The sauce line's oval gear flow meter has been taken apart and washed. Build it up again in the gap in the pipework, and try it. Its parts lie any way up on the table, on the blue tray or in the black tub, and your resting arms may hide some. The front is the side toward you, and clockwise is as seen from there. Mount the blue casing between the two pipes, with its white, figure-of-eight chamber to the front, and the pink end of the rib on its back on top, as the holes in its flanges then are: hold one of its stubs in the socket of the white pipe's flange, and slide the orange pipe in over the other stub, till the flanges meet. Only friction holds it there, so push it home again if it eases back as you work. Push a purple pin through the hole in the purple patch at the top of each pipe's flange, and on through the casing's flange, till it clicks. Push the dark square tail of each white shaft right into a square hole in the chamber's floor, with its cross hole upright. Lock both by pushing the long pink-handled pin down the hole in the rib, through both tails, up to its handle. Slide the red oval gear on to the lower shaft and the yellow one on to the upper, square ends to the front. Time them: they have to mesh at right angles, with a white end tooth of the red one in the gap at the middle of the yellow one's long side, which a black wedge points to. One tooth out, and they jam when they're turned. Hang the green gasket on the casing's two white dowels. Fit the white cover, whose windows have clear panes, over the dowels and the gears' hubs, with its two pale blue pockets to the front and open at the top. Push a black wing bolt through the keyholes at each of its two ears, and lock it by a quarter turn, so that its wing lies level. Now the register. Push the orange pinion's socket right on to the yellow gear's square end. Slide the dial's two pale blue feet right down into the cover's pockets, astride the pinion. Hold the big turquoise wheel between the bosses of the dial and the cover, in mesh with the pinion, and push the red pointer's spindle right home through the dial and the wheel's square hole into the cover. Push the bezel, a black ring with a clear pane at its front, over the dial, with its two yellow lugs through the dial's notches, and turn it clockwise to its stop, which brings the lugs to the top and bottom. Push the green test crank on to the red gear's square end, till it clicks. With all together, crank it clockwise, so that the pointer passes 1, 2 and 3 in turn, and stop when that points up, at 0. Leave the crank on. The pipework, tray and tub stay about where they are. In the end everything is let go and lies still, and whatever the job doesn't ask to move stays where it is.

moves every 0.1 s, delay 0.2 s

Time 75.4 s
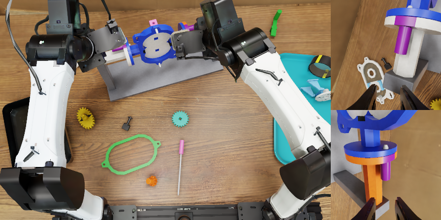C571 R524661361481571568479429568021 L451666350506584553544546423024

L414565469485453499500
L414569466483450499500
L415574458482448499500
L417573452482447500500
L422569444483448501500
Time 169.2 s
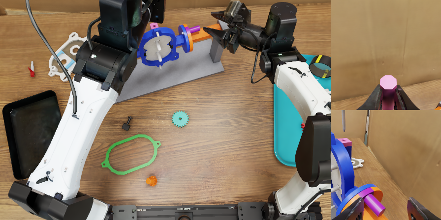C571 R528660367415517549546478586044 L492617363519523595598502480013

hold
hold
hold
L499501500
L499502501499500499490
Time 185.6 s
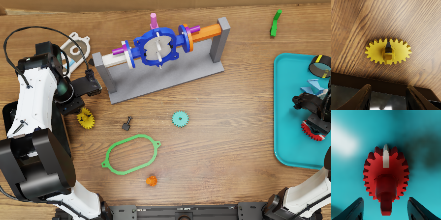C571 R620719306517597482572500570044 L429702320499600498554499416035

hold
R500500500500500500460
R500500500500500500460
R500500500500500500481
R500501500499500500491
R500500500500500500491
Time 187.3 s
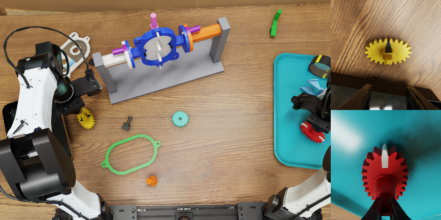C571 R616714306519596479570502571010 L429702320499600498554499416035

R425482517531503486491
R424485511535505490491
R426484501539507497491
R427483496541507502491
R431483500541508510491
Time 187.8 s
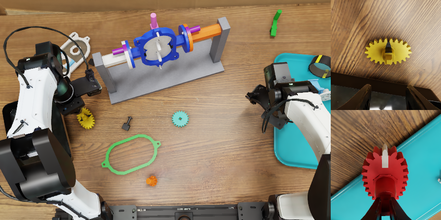C571 R585709316536592518559463572010 L429702320499600498554499416035

R433483508540509516491
R438482523537510522491
R439481534534509525491
R438480538530508528491
R436484533525506528491
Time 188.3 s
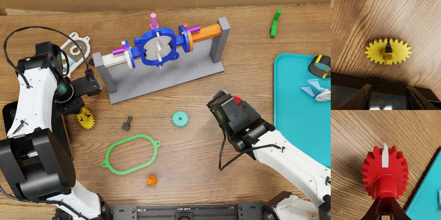C571 R553706321521575562568443546010 L429702320499600498554499416035

R432481527524503531491
R428476524524502534491
R426471515522500538491
R426471508520499539491
R434470507517498537491
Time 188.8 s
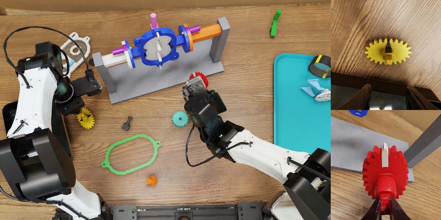C571 R524700335495550587589463527010 L429702320499600498554499416035

R443473508513498533491
R463477513508500523491
R477479515505501515491
R486480511504501510491
R490480508504500508491
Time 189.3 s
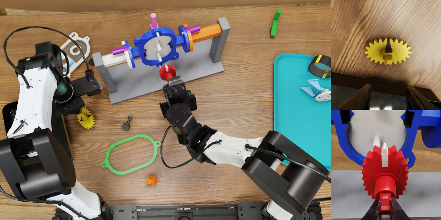C571 R502695339477527593596493526010 L429702320499600498554499416035

R492481505503500507491
R492482504503500506491
R491482504503500506491
R491482504503500506491
R494486503502500505491
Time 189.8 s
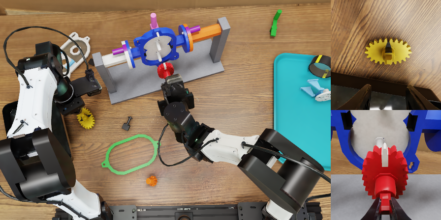C571 R501694340476526594597496525010 L429702320499600498554499416035

R497491502501500503491
R499494501
R499495500
R499496500
R500496500
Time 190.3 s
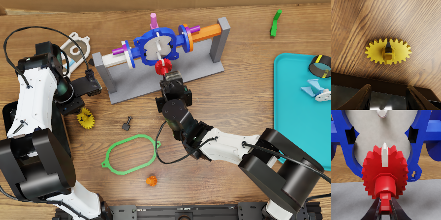C571 R499691341476523594597499525010 L429702320499600498554499416035

R500496500
R500497499
R500497499
R500497500
R500497500
R500497499
R500498499
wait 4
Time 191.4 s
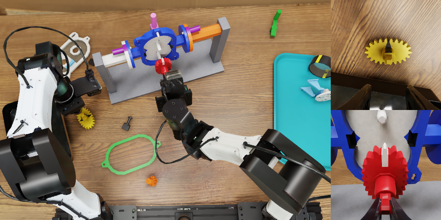C571 R499690341476522594597500525010 L429702320499600498554499416035

hold
R499501501
R499501502
R497501505
R496500507
R495501507
R496505506
R497509505
R499510504
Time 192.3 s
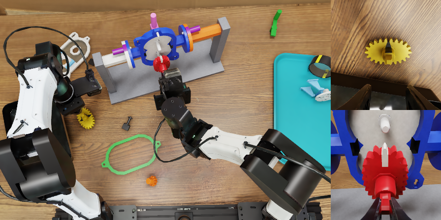C571 R498688342475521594597501525010 L429702320499600498554499416035

R499511504
R500512504
R500512504
R500512503
R500509501
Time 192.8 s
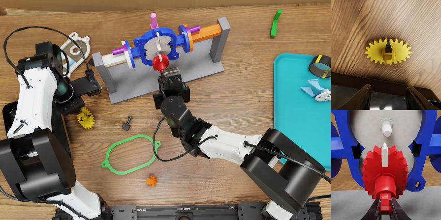C571 R497687343475521594597502526010 L429702320499600498554499416035

R499504500
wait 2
R501501501
hold
R502501501
R502501501
hold
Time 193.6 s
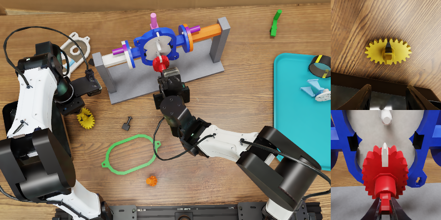C571 R498690344475523594597500526010 L429702320499600498554499416035

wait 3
R501500500
R502500501
R501500502
R501500502500498500491
R500499504500496500491
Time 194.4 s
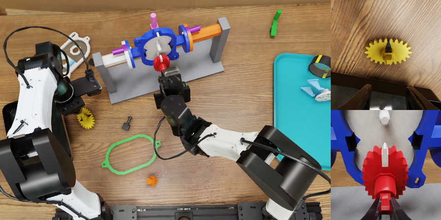C571 R498690344475523594597500526010 L429702320499600498554499416035

R499499505500495500491
R499500504500495500491
R499499503500496500491
R500499502
hold
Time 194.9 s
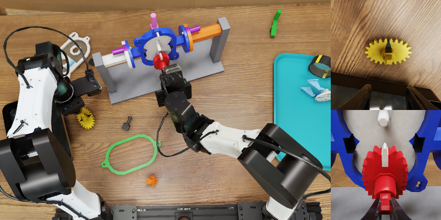C571 R498690346471523593595500530010 L429702320499600498554499416035

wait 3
R499498500
R498498501500501501491
R498497506500502501491
R498496510500503501491
R497497513500503501491
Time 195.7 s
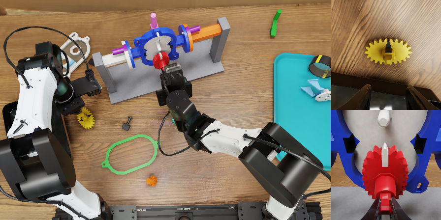C571 R498690347469523592595500531010 L429702320499600498554499416035

R498497513
R498497511
R499496510
R499495510
R499495509
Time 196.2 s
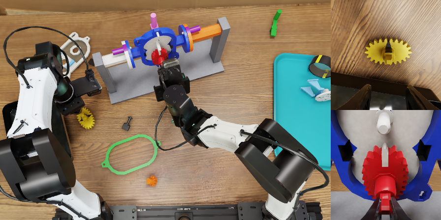C571 R497690350471523593595500530010 L429702320499600498554499416035

R500494508
R501494507501502502491
R501494506501502502491
R501494506501502502491
R501494506501502502491
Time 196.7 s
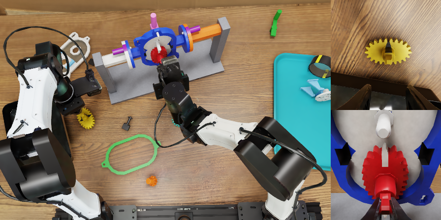C571 R496690352470524593595500530010 L429702320499600498554499416035

R501494506501502502491
R501494506501502502491
R501494506501502502491
R501494505501502502491
R501494505
R501494505
R501494505
R501494505
R501494505
R501494505
R499497502501501501523 L500507500
R497500498500499500523 L500513500501500499500
R498502497500499500517 L500526498
R500507494 L500534496
R501507491 L500537495
R502507488 L500538495
R505505480 L500532496
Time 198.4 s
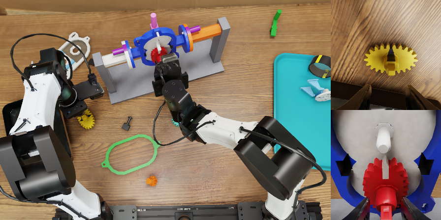C571 R496688353470522593595501530032 L429710320499600502554502416035

R508504471 L500527494496500498500
R512498461 L500518496497500499500
R512490453499500499500 L499512497
R510486457497498495500 L499510497
R510488465493497489500 L499510497
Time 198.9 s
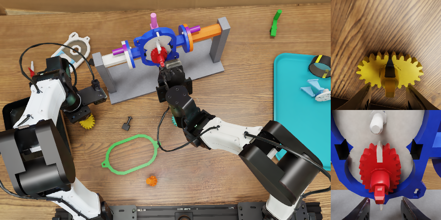C571 R499689347471524593595500530032 L430718320499600502555502416035

R514487478489495483500 L499510497
R514482486487493479500 L499510497
R514468487487489480500 L499508497
R518461485487487481500 L499504499
R525459474486486482500
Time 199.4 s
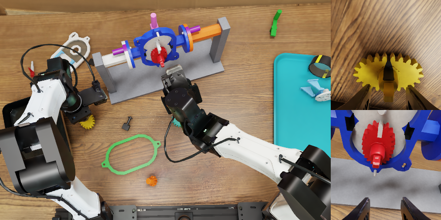C571 R505686337476547585592483535032 L430719319499600500555500416035

R528461466484484483500
R534462455483484485500
R537462450482484487500
R538464443482485490500
R537466441483485492500
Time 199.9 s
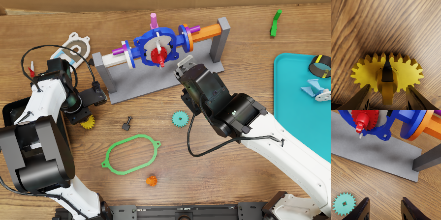C571 R522673326485575564579470553032 L429720319500600499555500416035

R536470438484486493500
R535473438484487495500
R526480449488489497500
R518487460491491499500
R508496475494493500500
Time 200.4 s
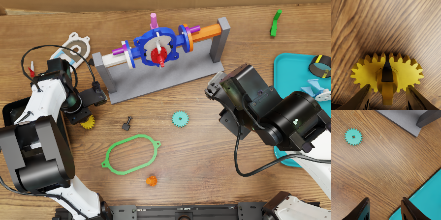C571 R541659302492591541568475569032 L429720319500600499555500416035

R502501485496495500500
R500502489497496500500
R500503490497496500500
R500503490497496500500
R500503491497497500500
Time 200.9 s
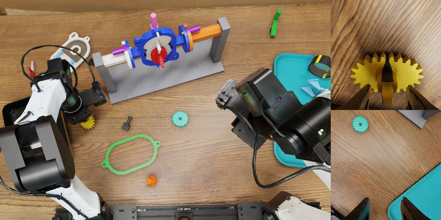C571 R545656297491593537565477573032 L429720319500600499555500416035

R500503492498498500500
R500502494
R501503496
R501504497
R501505498
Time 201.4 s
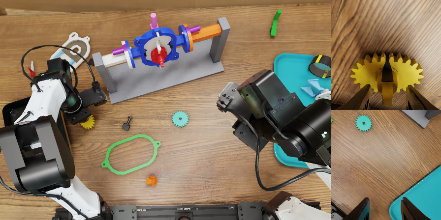C571 R545655295489593536563479574032 L429720319500600499555500416035

R500504499
R500502500
hold
hold
L500500500501500500465
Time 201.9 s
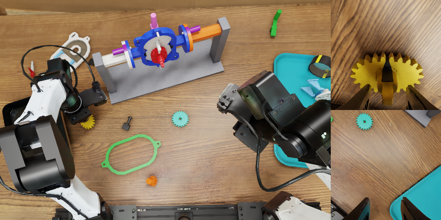C571 R545656294490593535563479575032 L429720319500600499555500416035

L500500500501500500465
L500500499500500500488
L501500499500500500491
L500500499500500500491
L501500499500500500491
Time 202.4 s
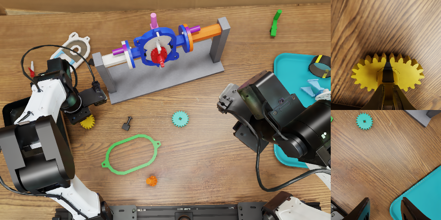C571 R545656294490593535563479575032 L429720319500600500555500416009

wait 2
L501496498
L501492498499500499491
L500479497499501500491
L499464498
L494446493506502503491
L490432488512504506491
L489427471514506509491
L489431457513508511491
L492444440510509513491
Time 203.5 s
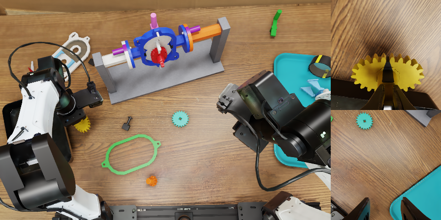C571 R545656294490593534563479575032 L429706313499600500553501415009

L494454433508509514491
L497470454509505518491
L497482478512501522491
L501496517519491523491
L506502543526483523491
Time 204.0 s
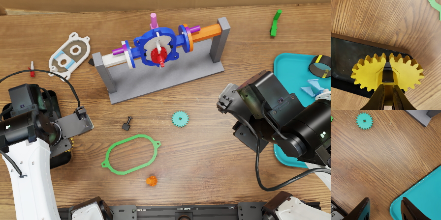C571 R545656294490593534563479575032 L427684292483597520545525414009

L517501550533476516491
L522499544536472509491
L528494535540471501491
L532490527543472496491
L536487516544475490491
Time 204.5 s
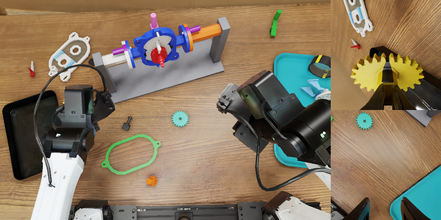C571 R545656294490593534563479575032 L437684313460574555543568440009

L537486509544477485491
L537486499543479480491
L536486492542481476491
L535486489540484473491
L535485489538486470491
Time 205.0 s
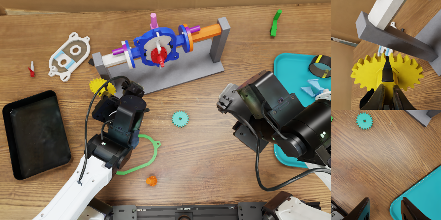C571 R545656294490593534563479575032 L459680322459542581565576493009

L540486502533490470491
L546487515529493471491
L553493526524497473491
L560493532523500473491
L554492534521501475491
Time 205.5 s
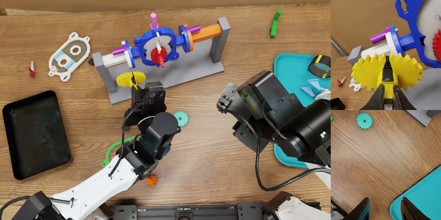C571 R545656294490593534563479575032 L480675326465516592589537528009

L544496533517502479491
L525498525510501487491
L514497520506501492491
L508493512504501495491
L505492509503501496491
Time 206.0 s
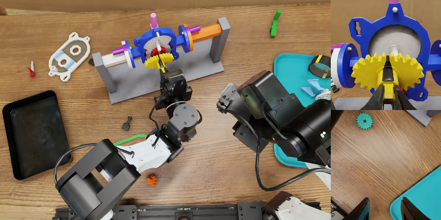C571 R545656294490593534563479575032 L497675339469502595595504531009

L505493506502501496491
L505493505502501496491
L505493504502500497491
L504494504502500497491
L503496503
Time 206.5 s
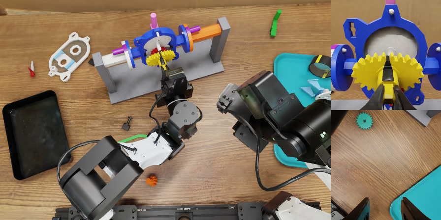C571 R545656294490593534563479575032 L498675341469501595595502531009

L502499502
hold
hold
hold
hold
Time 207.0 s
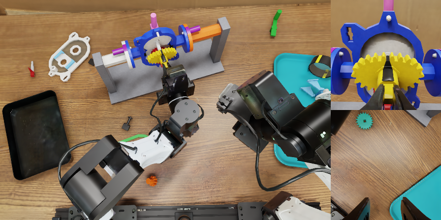C571 R545656294490593534563479575032 L499673342469500595595499531009

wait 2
L499501502
L499501504
L498501506500500501491
L499501506
L499500504
L500499502
L501498501
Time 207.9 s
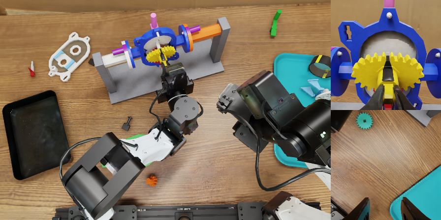C571 R545656294490593534563479575032 L498674343469501595595500531009

L501498500
hold
hold
hold
hold
hold
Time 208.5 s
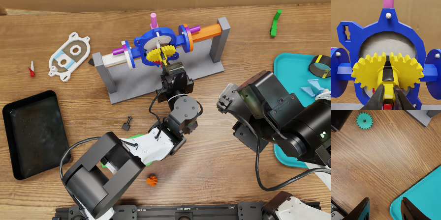C571 R545656294490593534563479575032 L498674344469500595595499531009

hold
L500500501
L499499502501501501491
L499498502
L499501503
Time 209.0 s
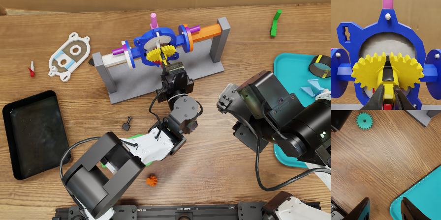C571 R545656294490593534563479575032 L498674344469500595595499531009

L498502504499502501491
L498502505
L497501505
L497501505
L497501505
